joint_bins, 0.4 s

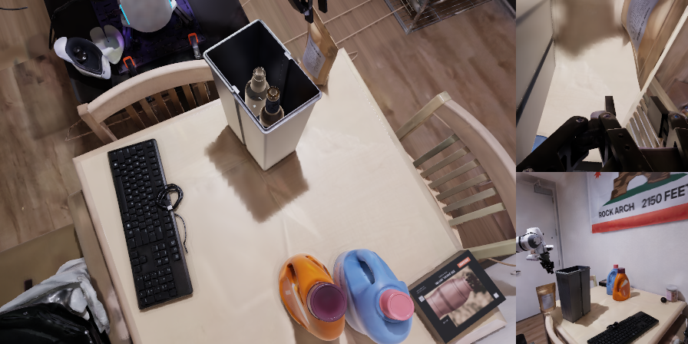R joints 17 -13 21 -130 -2 133 24, 438 330 327, 27 8 -96, -25 97 1, 37. Camera 897 -20 1023, -25 11 -96, 42 91 -1

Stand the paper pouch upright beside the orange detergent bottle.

127 135 145 122 111 136 177 126
